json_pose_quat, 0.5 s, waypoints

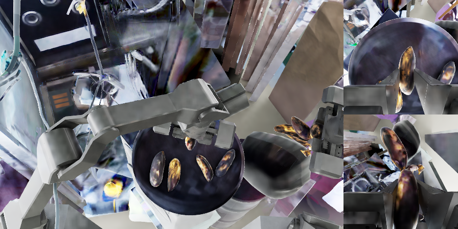R 228 -336 146, 28 14 -95, -94 22 -24, 26. L 249 -61 70, 21 3 -98, -16 -98 -6, 21. Camera -81 -28 810, 46 3 -89, 6 -100 0
{"right": {"position": [0.228, -0.336, 0.146], "rotation": [0.153, -0.623, 0.766, -0.034], "gripper": 0.026}, "left": {"position": [0.249, -0.061, 0.070], "rotation": [0.023, -0.991, 0.085, -0.103], "gripper": 0.021}}

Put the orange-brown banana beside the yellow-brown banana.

{"right": {"rotation": [0.152, -0.627, 0.763, -0.036], "gripper": 0.024}, "left": {"position": [0.173, -0.064, 0.120], "rotation": [0.028, -0.993, 0.040, -0.103], "gripper": 0.020}}
